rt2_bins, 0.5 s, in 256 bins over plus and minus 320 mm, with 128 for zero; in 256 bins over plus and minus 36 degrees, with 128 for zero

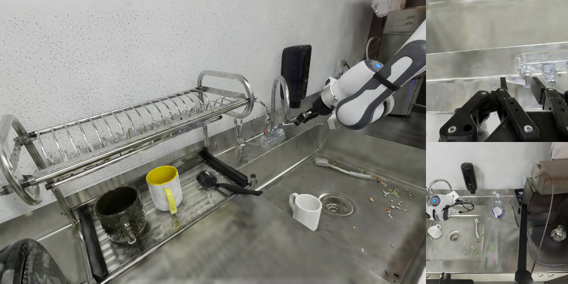R 804 -107 94, 69 -9 -72, 13 99 0, 40. Camera 329 672 474, 74 -49 -46, -59 -80 -10

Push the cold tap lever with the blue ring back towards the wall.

0 140 125 118 128 128 128 254
